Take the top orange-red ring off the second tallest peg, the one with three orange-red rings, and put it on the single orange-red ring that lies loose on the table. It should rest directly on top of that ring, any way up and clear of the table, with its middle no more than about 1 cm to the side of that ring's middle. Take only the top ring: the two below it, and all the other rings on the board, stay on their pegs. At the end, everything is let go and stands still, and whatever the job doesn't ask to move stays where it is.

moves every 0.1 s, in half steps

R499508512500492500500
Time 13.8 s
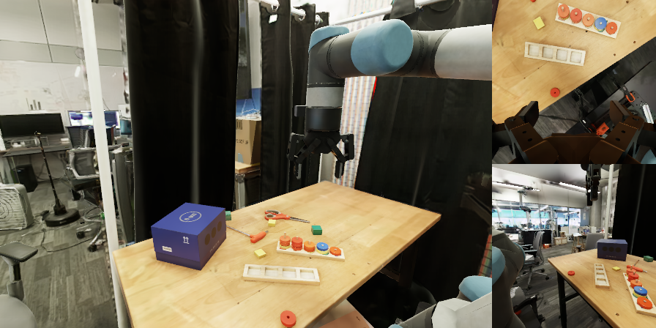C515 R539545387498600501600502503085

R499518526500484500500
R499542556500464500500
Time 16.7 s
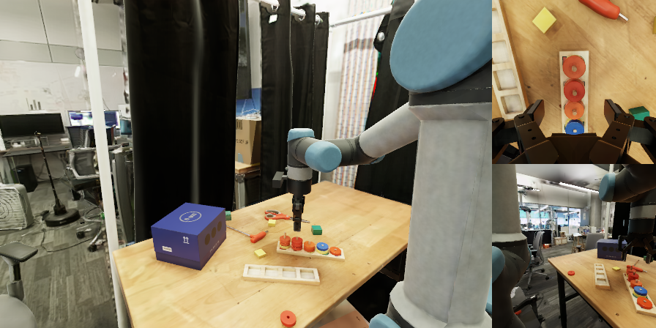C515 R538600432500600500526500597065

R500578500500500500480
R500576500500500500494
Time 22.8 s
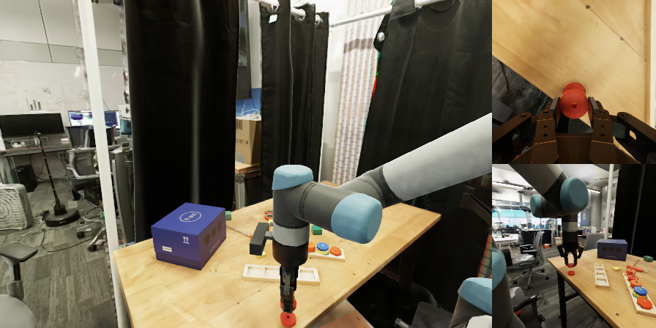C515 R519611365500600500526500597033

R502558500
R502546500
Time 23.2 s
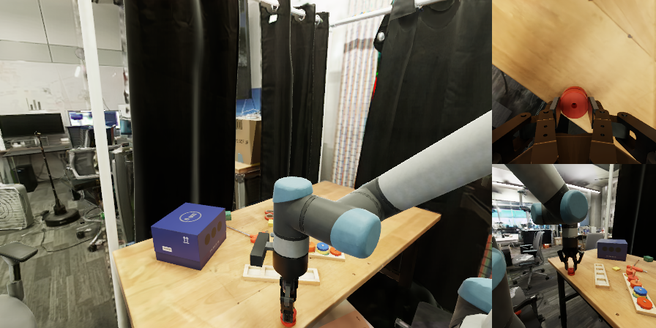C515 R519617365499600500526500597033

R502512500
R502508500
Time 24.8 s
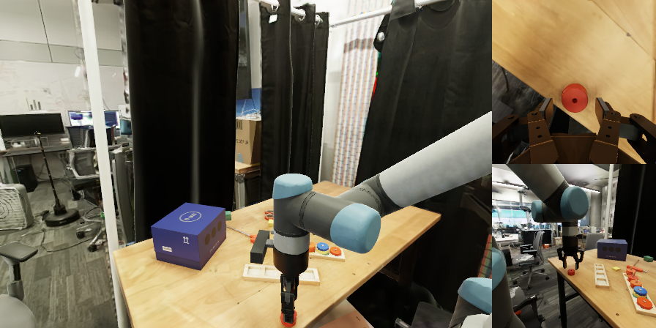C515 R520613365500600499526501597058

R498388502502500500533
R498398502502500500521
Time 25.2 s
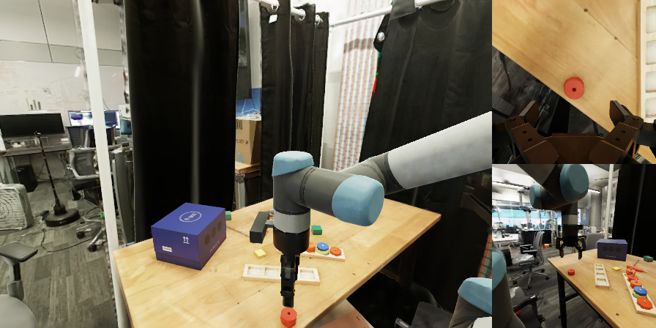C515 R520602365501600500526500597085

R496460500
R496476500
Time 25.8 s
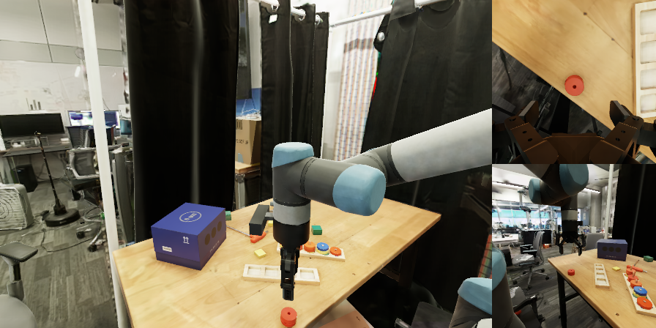C515 R520598365501600500526500597085

R498496502
hold
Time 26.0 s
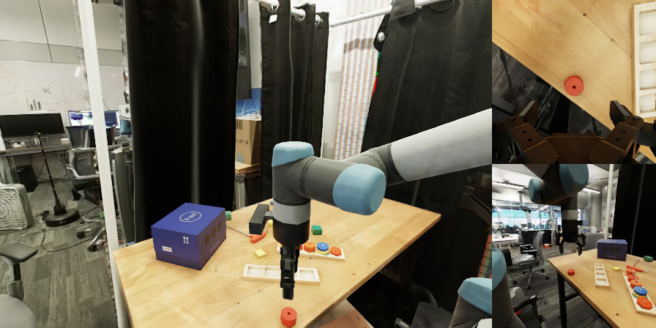C515 R519598365500600500526500597085

hold
hold
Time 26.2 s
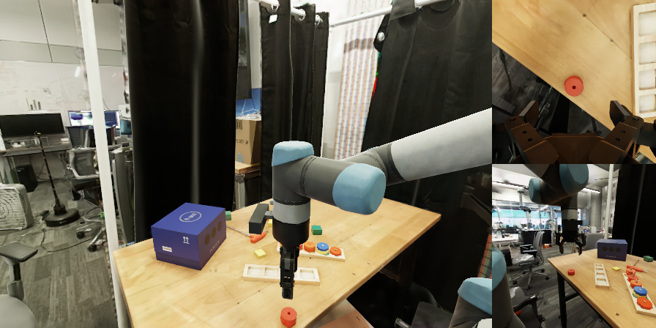C515 R519598366500600500526500597085

hold
hold
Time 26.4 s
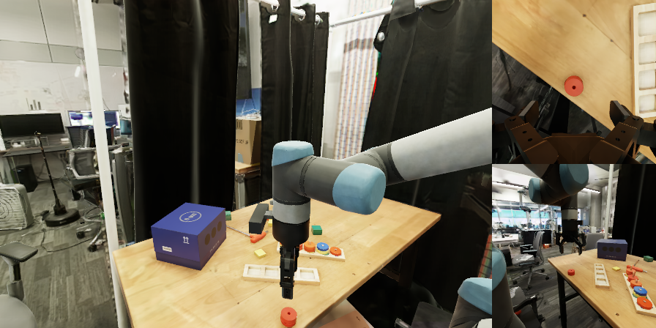C515 R519598366500600500526500597085

hold
hold
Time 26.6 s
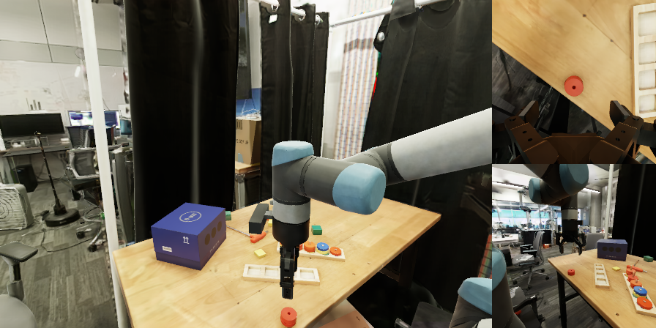C515 R519598366500600500526500597085

hold
hold
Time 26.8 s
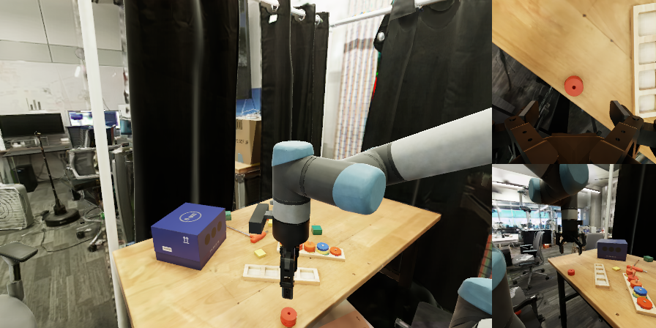C515 R519598366500600500526500597085

hold
hold
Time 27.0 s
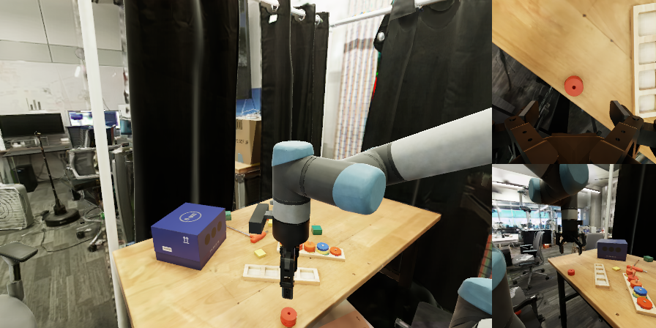C515 R519598366500600500526500597085

hold
hold
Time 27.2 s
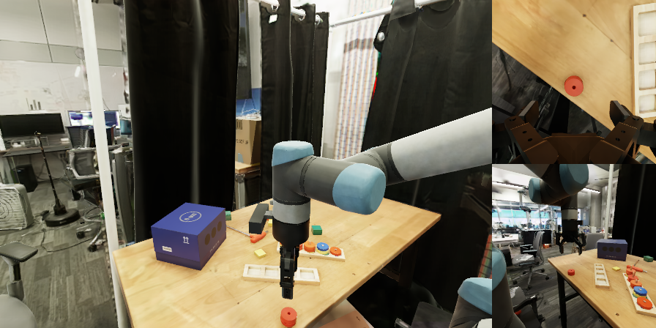C515 R519598366500600500526500597085

done
